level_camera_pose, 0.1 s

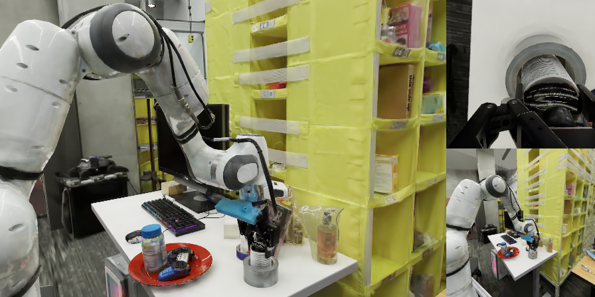R 88 419 813, 6 100 5, -68 0 74, 59. Camera 503, -1 14 99, 100 4 0
R522605453506600505432500574059

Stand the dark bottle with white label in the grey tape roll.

R522605453506600505432500574027
